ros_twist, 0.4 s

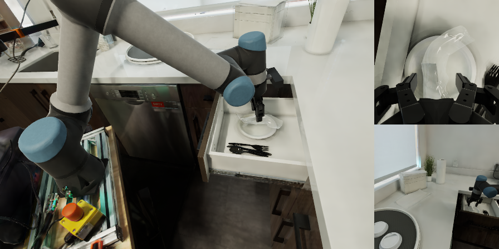R 207 -649 -78, 0 -13 -99, -100 3 0, 61. Camera -351 -446 420, 73 10 -67, -1 -99 -16

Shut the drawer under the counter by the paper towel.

twist: {linear: {x: 0.022, y: 0.038, z: 0.024}, angular: {x: -0.11, y: 0.04, z: -0.06}}
gripper: {position: 0.061}
